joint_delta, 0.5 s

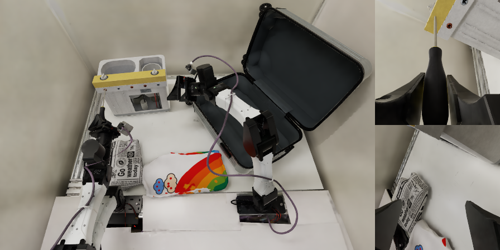R joints 28 118 101 -14 -35 31, 433 60 212, 34 84 -42, 48 -54 -69, 86. L joints 2 31 18 17 -2 63, 285 352 264, 100 6 7, 9 -46 -88, 27. Camera -174 -17 949, 53 2 -85, 1 -100 -2

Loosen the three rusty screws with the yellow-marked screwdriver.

R485485399759523809501 L497511518477487500473
